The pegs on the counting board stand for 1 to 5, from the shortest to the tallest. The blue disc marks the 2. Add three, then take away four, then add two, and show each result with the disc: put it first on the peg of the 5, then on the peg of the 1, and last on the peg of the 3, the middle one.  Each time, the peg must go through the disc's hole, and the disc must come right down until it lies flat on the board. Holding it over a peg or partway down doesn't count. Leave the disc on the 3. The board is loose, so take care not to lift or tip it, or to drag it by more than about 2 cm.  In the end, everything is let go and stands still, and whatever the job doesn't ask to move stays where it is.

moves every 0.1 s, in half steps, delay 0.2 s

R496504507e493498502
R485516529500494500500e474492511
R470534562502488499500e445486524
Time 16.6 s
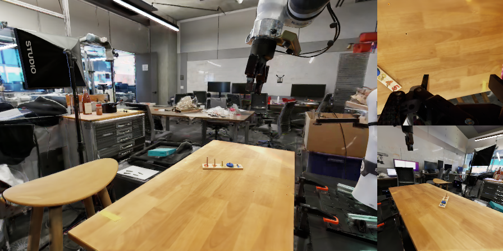C512 R551510410484599496440487421088e676434379

R451560606503480497500e411480543
R440590651506474495500e375478564
R434616687506468493500e345482589
R435642712507462492500e327494610
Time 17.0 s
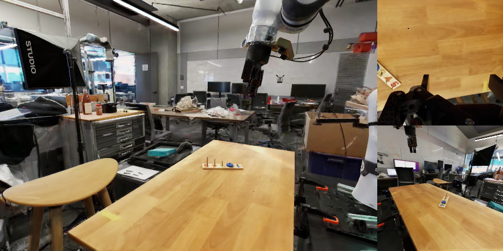C512 R548517419484599496446488417088e669433383

R446666730507458490500e317512630
R459624669505470491500e360516601
R475638672505468489500e365532609
R493652677507462490500e373548615
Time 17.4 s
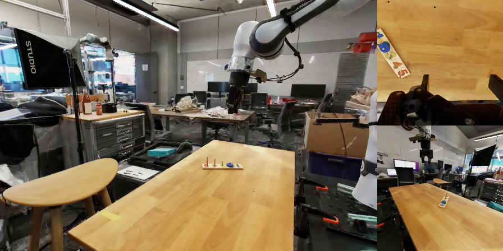C512 R543539449488599497460493409088e650432396

R514676696507458490500e375564629
R513636651504468493500e407554604
R525644645505470491500e415564607
R530642634505468491500e425570601
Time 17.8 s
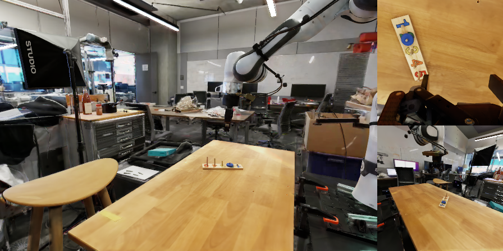C512 R546562473494600498476497403088e634438411

R540640628505466491500e434574598
R543628612504470493500e445570588
R529594586504478495500e462556566
R511552555503486497500e478536541
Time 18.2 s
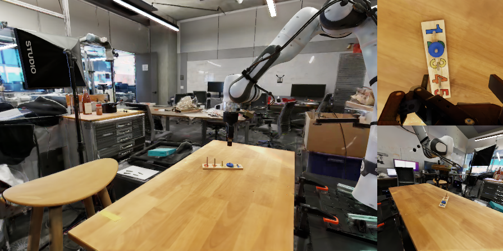C512 R554583489499600499490499401088e624446424

R494516534502490499500
R487496523504494501500
R487490517504494501500
R492492514
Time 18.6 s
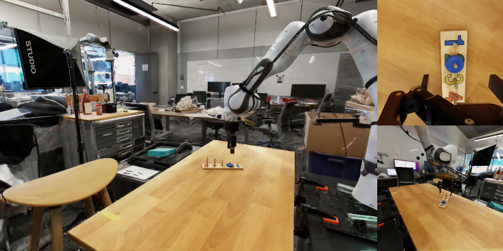C512 R556590494501600499494499400088e621451430

R492496512
R495496509
R496500505
R499502504
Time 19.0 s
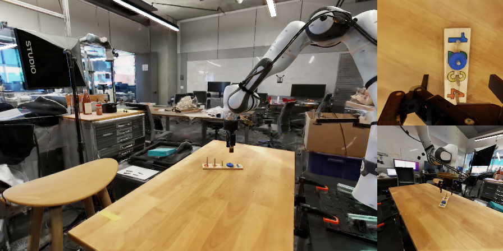C512 R555589496500600500496500400088e621451430

hold
hold
hold
hold
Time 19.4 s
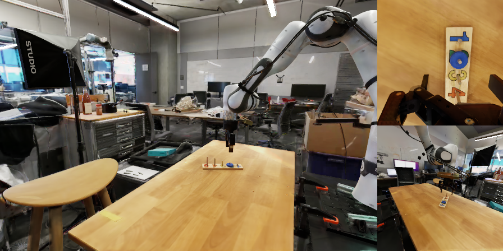C512 R555589496501600501497501400088e621451430

hold
hold
hold
hold
hold
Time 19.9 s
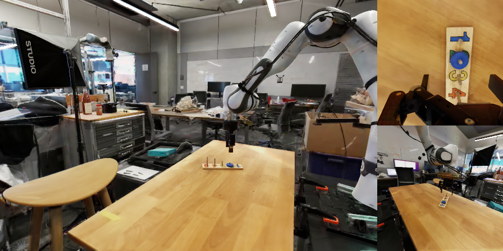C512 R555589496501600500496500400088e621451430

R502510492500500500467
R504522485500500500467
R506546479500498500469
R507562477499498502478
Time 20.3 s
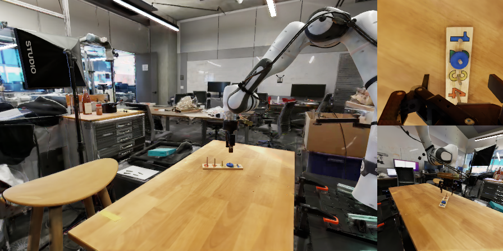C512 R555590496501600500497500400077e620452431

R508566479501498502488
R506550485
R505540491
R504530493
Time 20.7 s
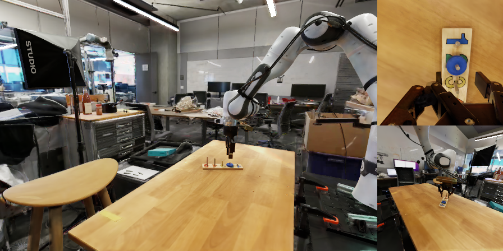C512 R556599493501600499498499400055e618455433

R504526495
R504526495
R504524495
R503516497
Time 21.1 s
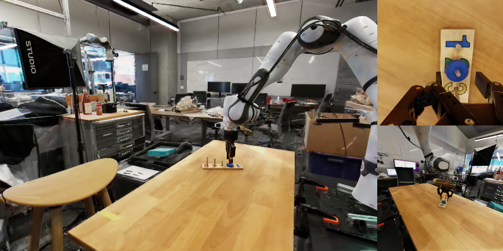C512 R556603493501600499498499400055e616457434

R503516497
R501516498
R501518498
R501516498
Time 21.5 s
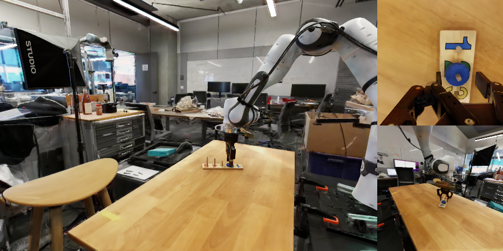C512 R556606492501600499498499400055e615458435

R500512500
R500506500
hold
hold
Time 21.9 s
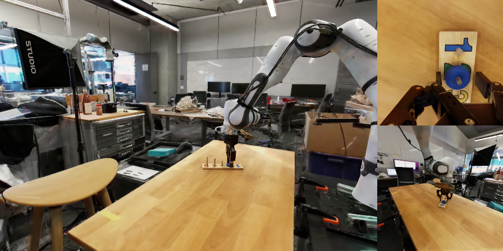C512 R556607492501600499498499400055e615459436

hold
hold
hold
R503500497
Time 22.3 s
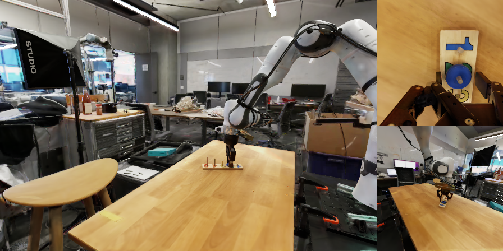C512 R556607492500600500498500400055e615459436

R503500497
R503500497
hold
hold
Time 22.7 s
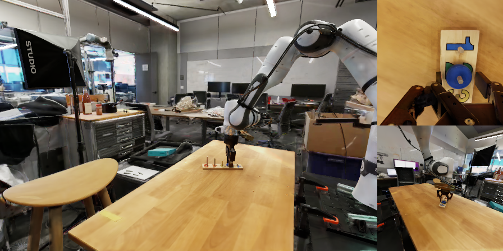C512 R556608492500600500498500400055e615459436

hold
hold
R502496501
R502496501
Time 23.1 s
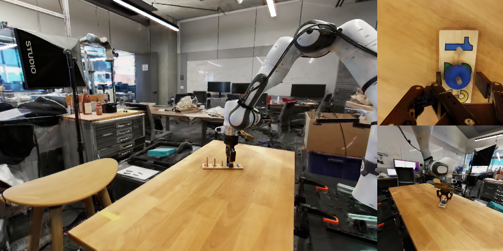C512 R556608492500600500498500400055e615459436

R502496501
hold
hold
R500498500500500500460
R500498500500500500460
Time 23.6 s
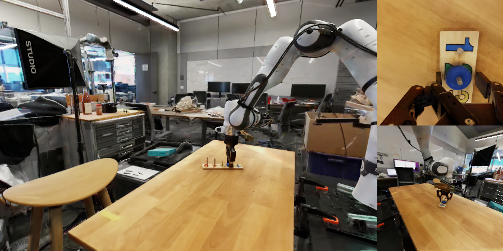C512 R556608492500600500498500400055e615459436

R500498500498500499460
R500498500498500499460
R501498498498500499463
R501498498498500499463
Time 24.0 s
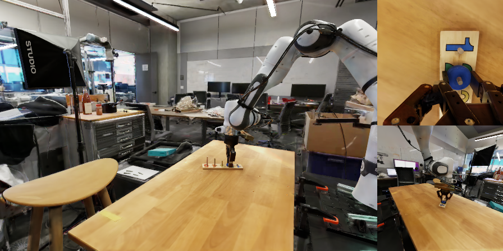C512 R556608492500600500498500400038e615459436

R506498495497500497463
R509496492
R509488492
R506478493
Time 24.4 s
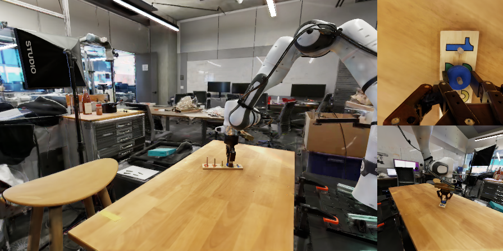C512 R556608492500600500498500400038e615459435

R506468493
R506460493
R506458493
R508456494
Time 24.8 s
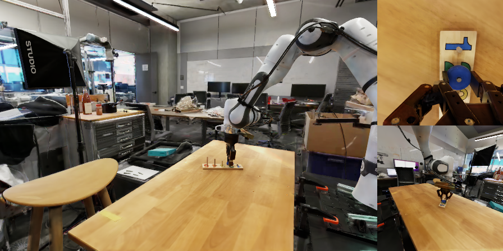C512 R556604492500600500498500400038e616457434

R493452494
R478448496
R451450498
R425454499500500500490
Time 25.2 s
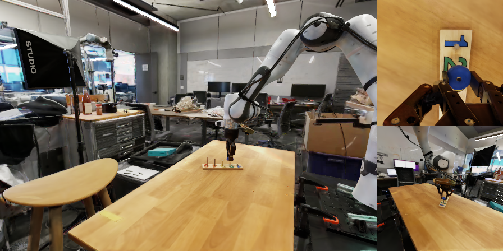C512 R555596492500600500499500400038e618454432

R414464502
R403476503
R405488504
R410500509
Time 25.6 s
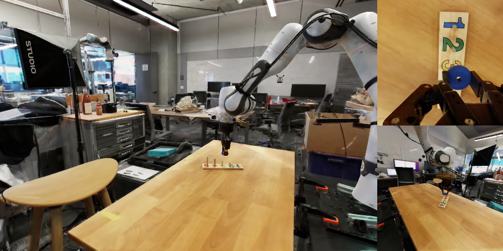C512 R546589492499600501500501400038e617453430

R428512511
R438520511
R447524512
R449522512
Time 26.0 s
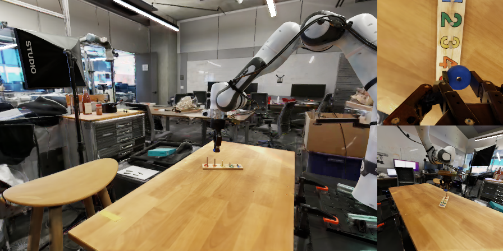C512 R535587492499600501500501400038e613456429

R453520511
R458520509
R464518508
R469522508
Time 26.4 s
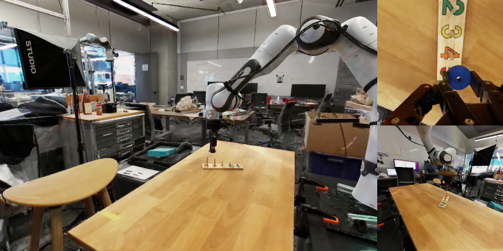C512 R530588492499600501500501400038e611459430

R471526506
R473528507
R474528505
R478524504
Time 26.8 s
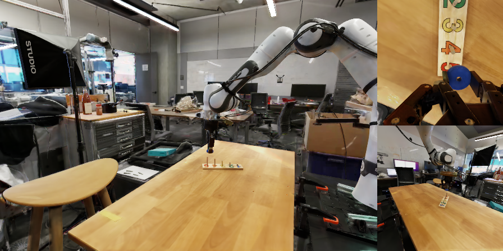C512 R528589492499600501500501400038e609461431

R482520505
R484516504
R486514504
R486514504
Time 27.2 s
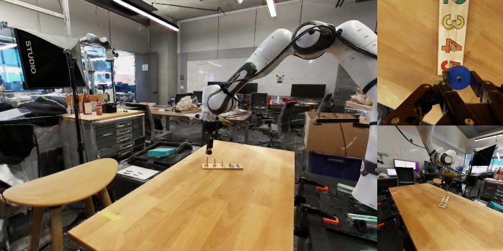C512 R527590492499600501500501400038e608462431

R486514504
R488514505
R491512504
R495508503
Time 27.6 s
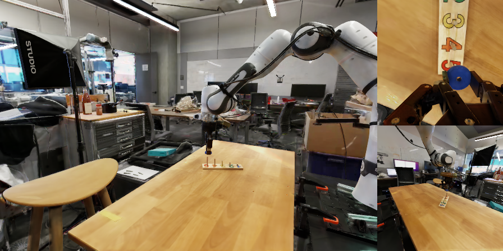C512 R526591493500600500499500400038e607463432

R499502502
hold
R504494501
R504494499
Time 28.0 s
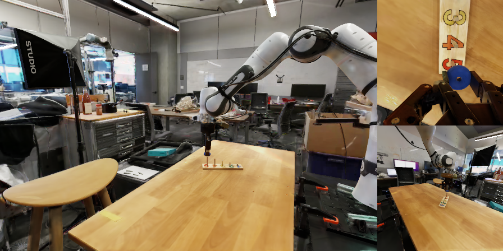C512 R525592493501600500498500400038e606465433

R504496499
R505496497
R503496497
R503496497
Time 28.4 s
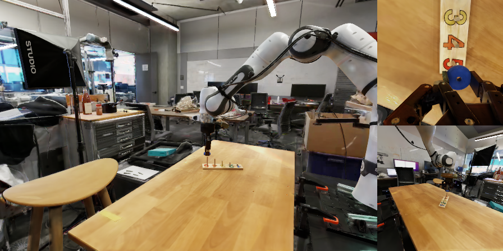C512 R525592493501600500498500400038e606465433

R503496497
R503496497
R505496497
R505500497
R505506497
R505510497
R505514497
R504514499
R502516501
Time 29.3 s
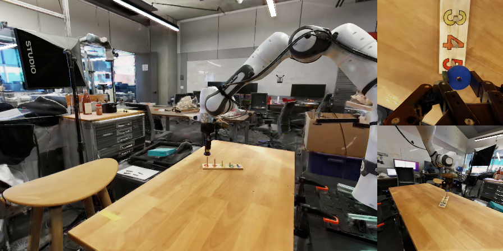C512 R525592493501600500498500400038e607465433

R499516502
R499518502
R499520502
R498520501
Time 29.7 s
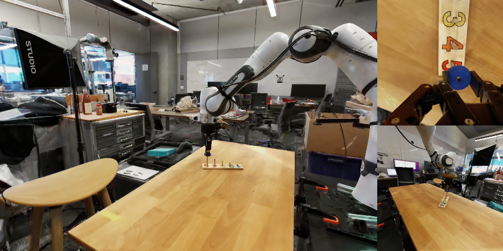C512 R526593493501600500498500400038e607465433

R497522503
R494522505
R494522505
R494520507
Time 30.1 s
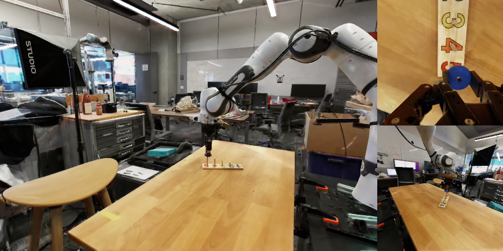C512 R526593492502600499498499400038e606465433

R492518506
R492516506
R492516506
R492514506
R494512507
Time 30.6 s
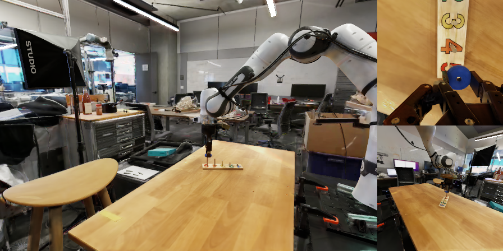C512 R526594492501600499498499400038e606465433

R494506505
R497506503
hold
R497496503
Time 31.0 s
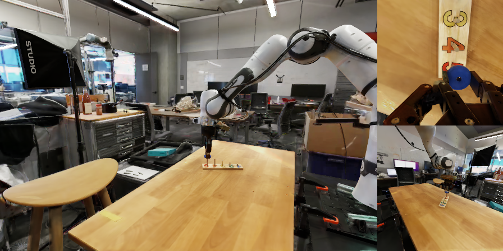C512 R526596493500600500498500400038e606466433

R497494503
R499496502
R500496500
hold
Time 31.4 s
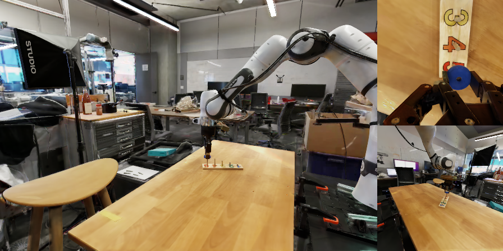C512 R525596493500600500498500400038e606467434

hold
R502508499
R502516499
R502530499
R502540501
R499536502
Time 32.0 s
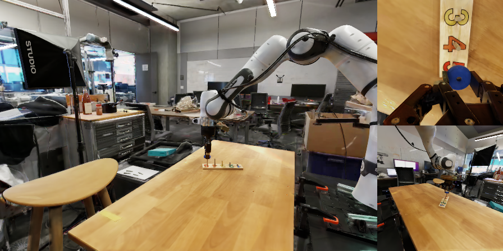C512 R525597493501600500498500400038e605467434

R497536503
R494532505
R494528505
R494526505
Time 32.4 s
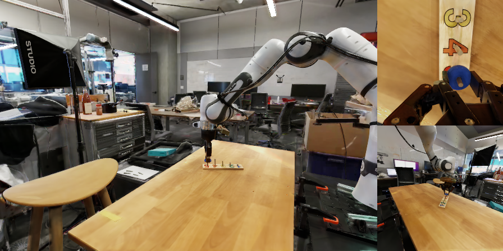C512 R526602492501600499498499400038e604470435

R494520505
R494520505
R494520505
R494520505
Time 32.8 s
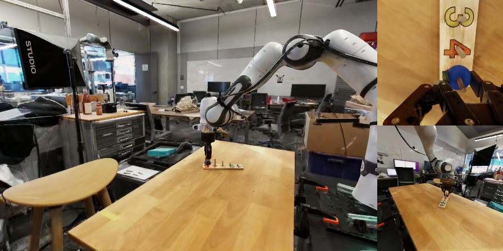C512 R526605492501600499498499400038e603472436

R496514505
R496510505
R496506505
R496504505
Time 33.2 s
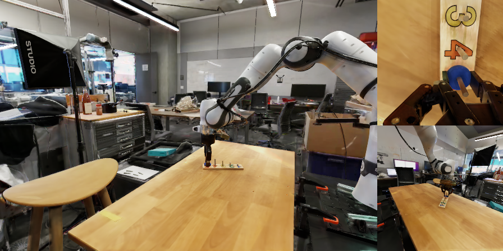C512 R526607492501600499498499400038e603473436

R496504505
R497504503
R499502504
hold
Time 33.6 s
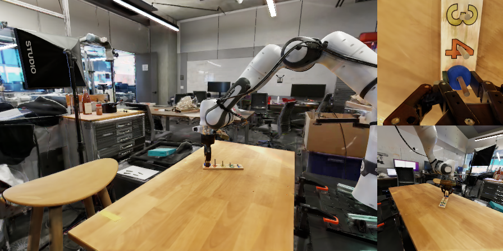C512 R525607493501600500498500400038e603473436

hold
hold
hold
hold
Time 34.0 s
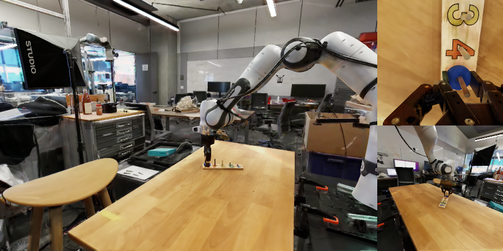C512 R525608493500600500498500400038e602473436

R501500498500500500514
R501500498500500500514
R501500498500500500514
R501500498500500500507
hold
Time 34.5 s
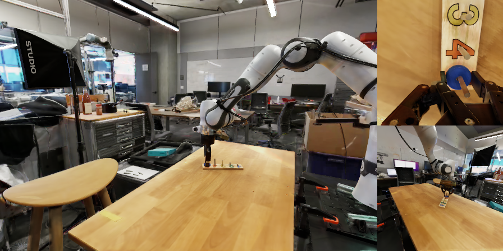C512 R525608493500600500498500400051e602473436

hold
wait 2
R501500498500500500460
R501500498500500500460
R501500498500500500460
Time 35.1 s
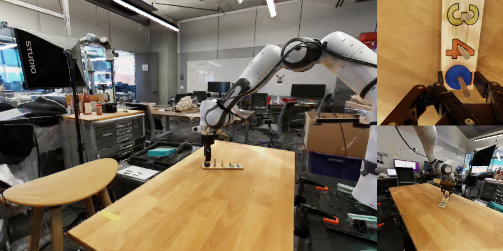C512 R525608493500600500498500400048e602473436

R501500498500500500462
R501500498500500500464
R501500498500500500464
R506498495498500499464
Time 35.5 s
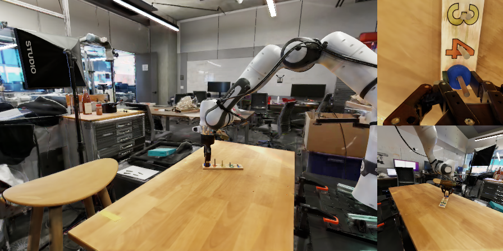C512 R525608493500600500498500400038e602473436

R509494492497500497490
R509484492
R509474492
R509460492
R510448493
R511440491
R513436489
R514438487
